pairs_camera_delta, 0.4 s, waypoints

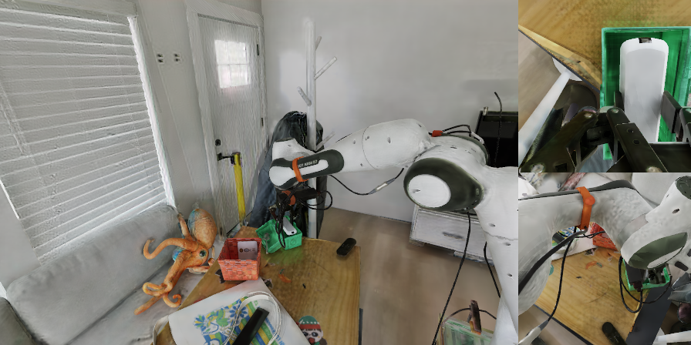R 109 204 990, 7 93 36, -95 17 -26, 39. Camera 635, -6 -93 -37

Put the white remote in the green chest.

position x=-3 y=+16 z=+9 rotation rx=+0.4 ry=-0.3 rz=+0.2 grip=-39
